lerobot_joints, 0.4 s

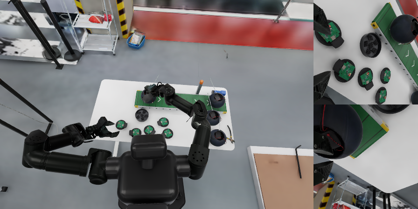R joints -75 -22 86 -68 15 7 37, 667 26 166, 51 43 -74, 55 49 67, 14. L joints 14 108 -28 -127 64 -4 -7, 347 244 143, 41 -58 -71, -82 -58 0, 72. Camera -147 -27 1395, 48 -2 -88, -2 -100 1
{"right_j1.pos": -75.0, "right_j2.pos": -21.6, "right_j3.pos": 86.0, "right_j4.pos": -68.4, "right_j5.pos": 15.4, "right_j6.pos": 6.8, "right_j7.pos": 37.2, "right_grip.pos": 15, "left_j1.pos": 14.2, "left_j2.pos": 108.5, "left_j3.pos": -28.2, "left_j4.pos": -127.3, "left_j5.pos": 64.3, "left_j6.pos": -4.0, "left_j7.pos": -7.4, "left_grip.pos": 75}

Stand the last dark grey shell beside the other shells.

{"right_j1.pos": -74.6, "right_j2.pos": -19.2, "right_j3.pos": 86.4, "right_j4.pos": -63.8, "right_j5.pos": 15.3, "right_j6.pos": 4.8, "right_j7.pos": 36.5, "right_grip.pos": 5, "left_j1.pos": 14.2, "left_j2.pos": 108.5, "left_j3.pos": -28.2, "left_j4.pos": -127.3, "left_j5.pos": 64.3, "left_j6.pos": -4.0, "left_j7.pos": -7.4, "left_grip.pos": 75}
